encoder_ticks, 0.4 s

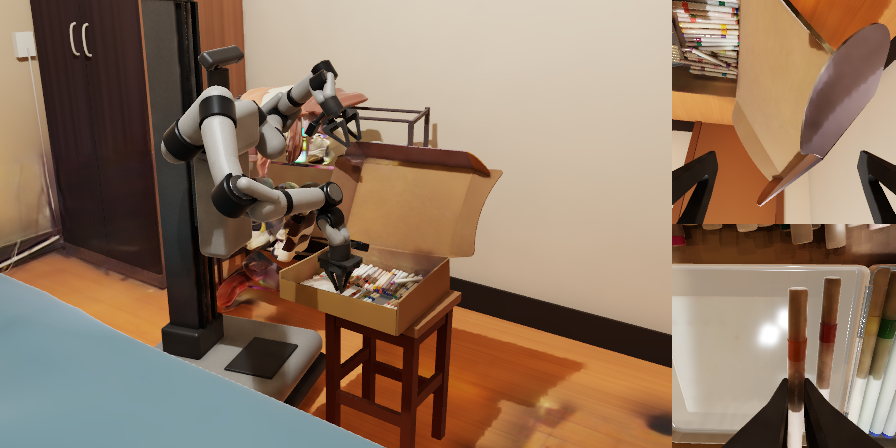R joints -41 36 -69 -115 11 78 -33, 350 -76 37, 0 4 -100, 96 -28 -1, 9. L joints 51 83 117 -136 26 -67 -92, 279 236 358, 57 -3 -82, 4 100 -1, 89. Camera 894 -1666 829, -31 89 -34, 94 33 0
1583,2463,1267,735,2170,2940,1673,9,2633,2998,3379,497,2342,1290,1001,89

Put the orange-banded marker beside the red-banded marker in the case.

1588,2454,1264,749,2169,2933,1682,0,2633,2998,3379,497,2342,1290,1001,89
